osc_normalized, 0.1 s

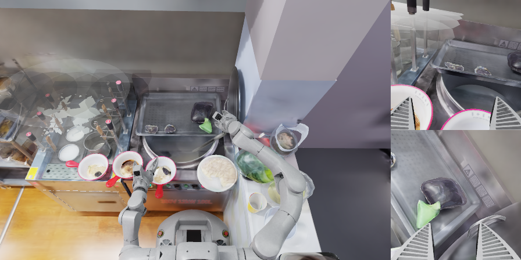R 777 -149 313, 74 15 -65, 62 -53 58, 70. L 547 280 196, 91 4 -42, 10 -98 14, 119. Camera -94 25 1429, 57 -2 -82, -1 -100 2

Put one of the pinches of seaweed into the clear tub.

[-0.013, -0.016, 0.028, -0.015, -0.005, 0.023, -0.19, 0.032, 0.009, -0.003, 0.008, 0.003, -0.002, -0.98]
